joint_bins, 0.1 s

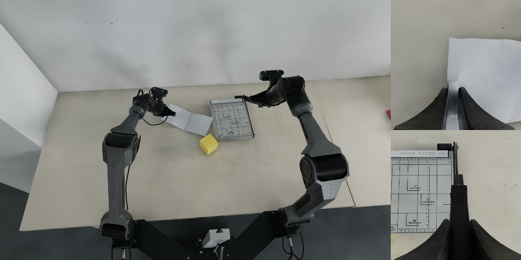R joints 4 96 -90 0 63 4, 420 -267 248, 41 2 -91, 1 -100 -1, 17. L joints -12 134 -102 -20 41 29, 530 154 47, 34 -28 -90, -46 -88 10, 8. Camera -101 47 988, 48 -3 -87, -7 -100 0

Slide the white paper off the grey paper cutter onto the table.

128 128 128 128 128 128 31 129 129 133 130 120 130 0
